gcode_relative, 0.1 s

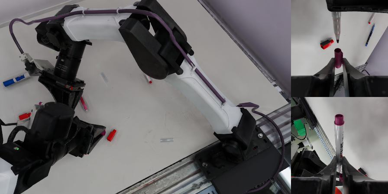R 277 46 80, -47 63 -61, 36 -49 -79, 9. L 190 -9 79, 47 -49 -73, 42 -60 68, 13. Camera -110 6 718, 45 -23 -86, -46 -89 0

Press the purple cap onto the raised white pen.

T1 G91 G1 X0.0 Y0.0 Z0.0 A0.0 B0.0 C0.0 S0.0
T2 G91 G1 X0.2 Y0.4 Z0.3 A0.0 B0.0 C0.0 S0.0
